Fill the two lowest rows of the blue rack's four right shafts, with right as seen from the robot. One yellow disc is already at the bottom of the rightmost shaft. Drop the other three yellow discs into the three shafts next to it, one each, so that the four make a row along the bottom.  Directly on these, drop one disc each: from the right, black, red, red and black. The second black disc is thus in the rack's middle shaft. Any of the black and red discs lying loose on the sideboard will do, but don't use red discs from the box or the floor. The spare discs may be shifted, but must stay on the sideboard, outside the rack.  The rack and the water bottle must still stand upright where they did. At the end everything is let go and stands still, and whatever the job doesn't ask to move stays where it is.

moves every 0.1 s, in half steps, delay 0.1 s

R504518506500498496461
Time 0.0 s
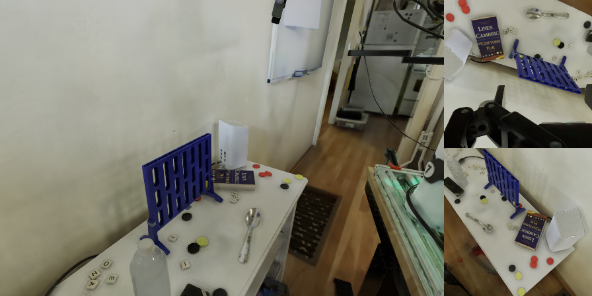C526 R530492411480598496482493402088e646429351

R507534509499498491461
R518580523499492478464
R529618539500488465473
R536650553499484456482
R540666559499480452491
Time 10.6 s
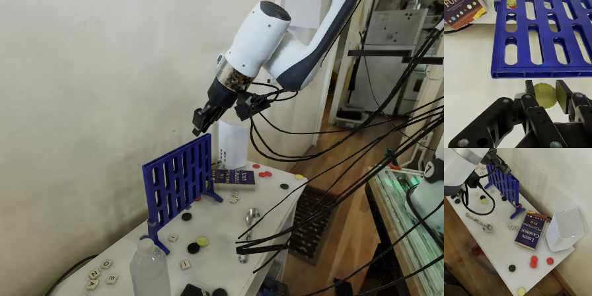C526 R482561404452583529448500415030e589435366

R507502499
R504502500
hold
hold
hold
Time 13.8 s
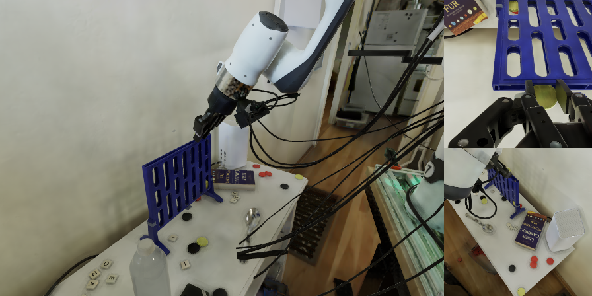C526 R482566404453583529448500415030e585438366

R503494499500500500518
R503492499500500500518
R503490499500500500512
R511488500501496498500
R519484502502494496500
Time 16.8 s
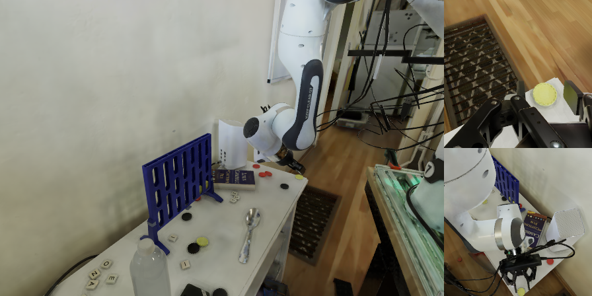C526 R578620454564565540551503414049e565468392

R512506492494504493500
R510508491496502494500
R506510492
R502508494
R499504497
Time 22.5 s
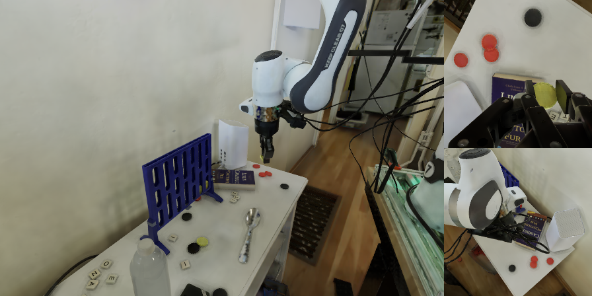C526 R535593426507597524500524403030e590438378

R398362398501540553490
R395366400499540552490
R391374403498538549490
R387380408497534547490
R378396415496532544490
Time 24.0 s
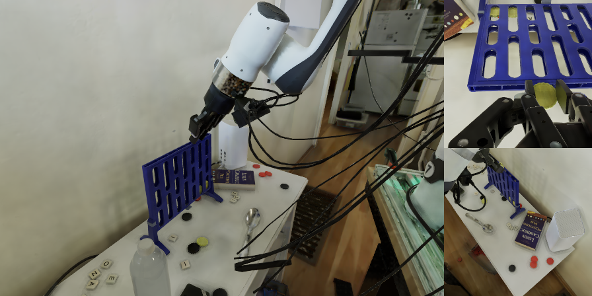C526 R480564396453584527447498415030e589436367

R483484508506502502490
R484484506506502501490
R487486505506502501490
R489488504506502501490
R495492507506502501490
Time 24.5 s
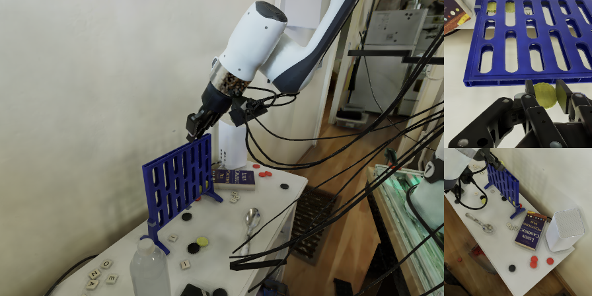C526 R479563396452583527447498415030e588436367

R499496506
R502498505
R502498505
R503498503
hold
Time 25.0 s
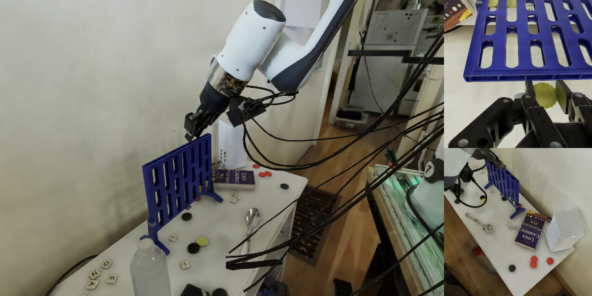C526 R478562396453583530447500416030e588436367

hold
hold
R502506501
R502514501
R500518500
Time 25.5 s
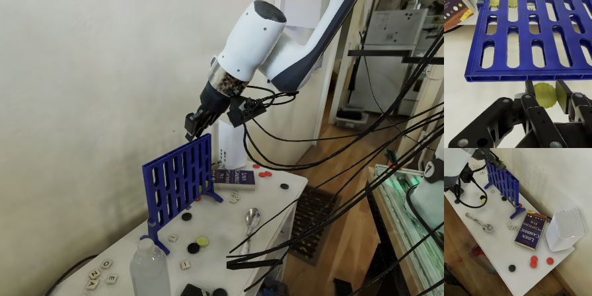C526 R478562397452583530447500415030e588436367

R498520499
R494520499
R491520501
R489516500
R490514498
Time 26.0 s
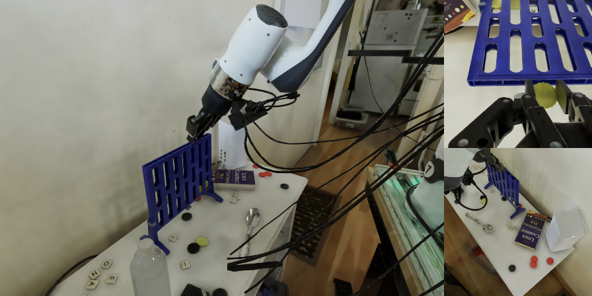C526 R479564397452582531446500416030e587437367

R493512497
R495510496
R495510496
R495510496
R495510496
R497508497
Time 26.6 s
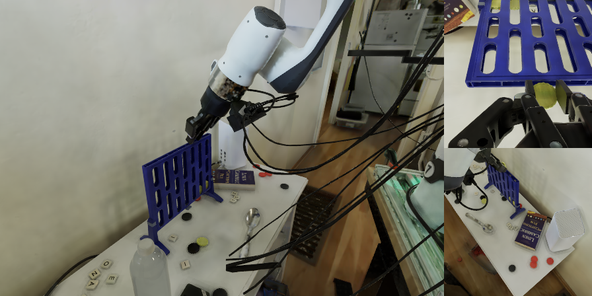C526 R478565397453582531446501416030e586437367

R496504498
hold
hold
hold
hold
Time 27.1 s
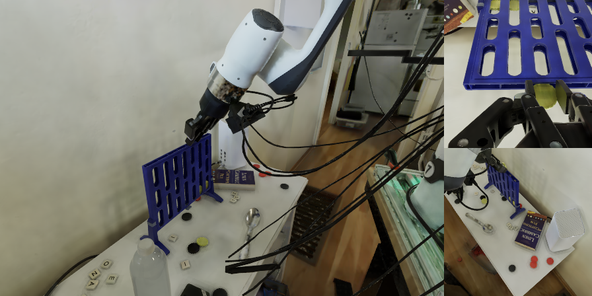C526 R478566397453583531446501416030e585438367

hold
hold
hold
hold
R502498501500500500518
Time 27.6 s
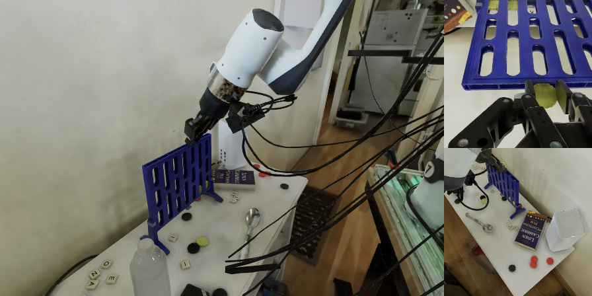C526 R478566397452583530447500415030e585438367

R502498501500500500518
R502494501500500500518
R502492501500500500512
R505492498499502497500
R506490496499504497500
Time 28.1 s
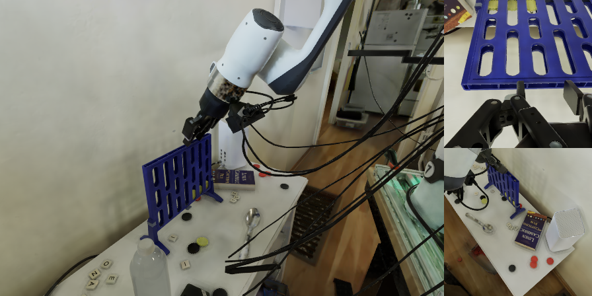C526 R477566397452583530446500416049e585438367

R519486486498512495500
R531484474495518491500
R549488462491526485500
R563490455489532480500
R572504453485538474500
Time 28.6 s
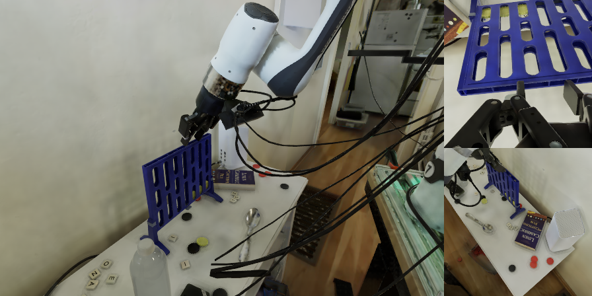C526 R477565394457586529438495422049e587437366

R578518455480540470500
R578540455471544466500
R575556458463546465500
R568572457454550465500
R562586457447552466500
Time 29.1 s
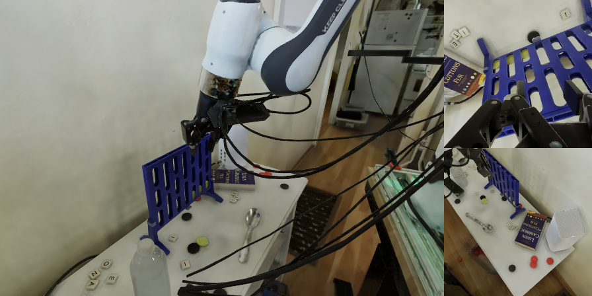C526 R486570385479595521417494444049e588436364

R550594454441554470500
R538598453437556473500
R526598450433558478500
R518596449432558482500
R510596446429558487500
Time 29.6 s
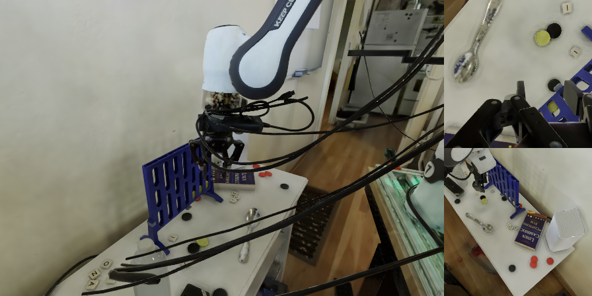C526 R495586378494599490402492483049e582441371

R505594443427560493500
R494596443426560499500
R482598445429562504500
R466600453432562512500
R453602458434560517500
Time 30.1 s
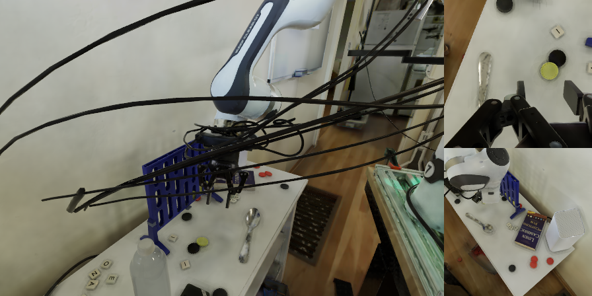C526 R497604371485588454403497526049e576455390

R446588468443554521500
R440574477451548523500
R444548483463536519500
R450526485473526517500
R459504485482514512500
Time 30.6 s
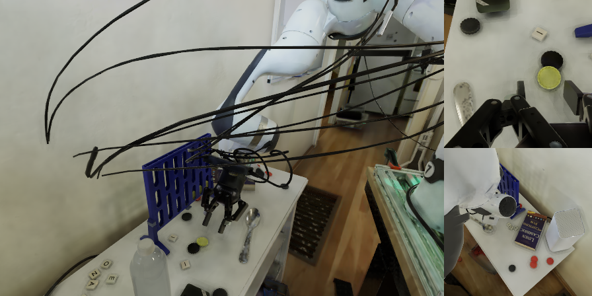C526 R492621369462570440416500554049e578479413

R466490483489508511500
R472482484492504508500
R478478484495502507500
R485478485496502505500
R487480486494502504500
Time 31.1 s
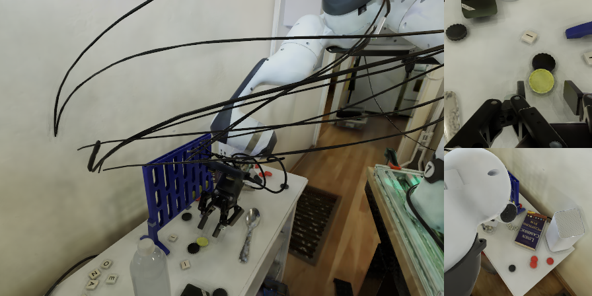C526 R489623369457566439418500558049e579485417

R492484488496500505500
R496490494
R502494496
R503498497
R504500495
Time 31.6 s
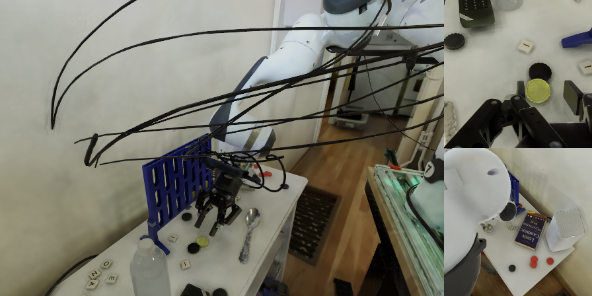C526 R487621368455565438419499558049e579485417

R504500495
R502498494
R502496496
R501496498
hold
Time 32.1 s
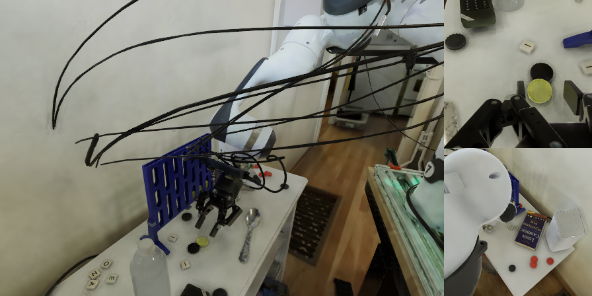C526 R488621367455564438419499558049e580486418

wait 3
R501506498
R498512495
R496524489
R491536485
R491540485
R487542490
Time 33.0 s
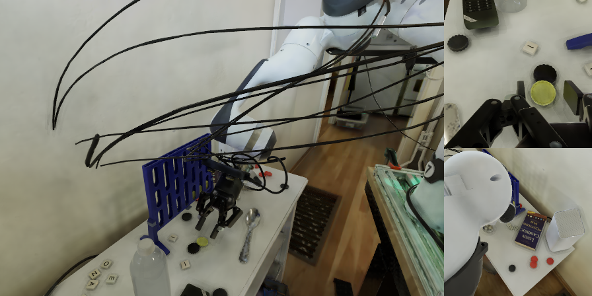C526 R488622366455563437418500558049e579487418

R488540497
R488538502
R491534505
R491530505505502498500
R493526506506502496500
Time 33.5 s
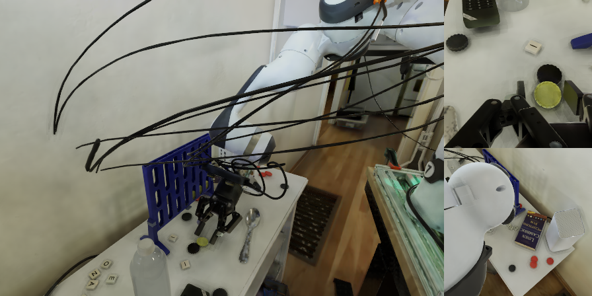C526 R487624364455562436418500558049e579490418

R493524506506502496500
R493524506506500496500
R494524504506500496500
R494522504505500498500
R496516500
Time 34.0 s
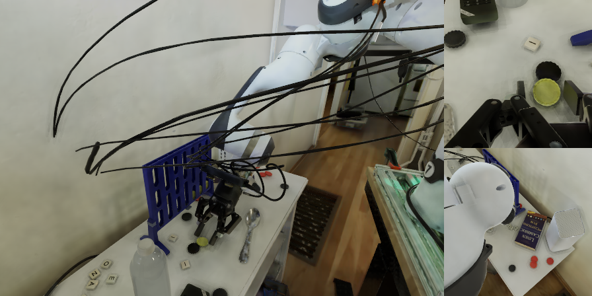C526 R487626365455563437418500558049e578491418

R497510501
R499504502
hold
hold
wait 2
R501500503500502500460
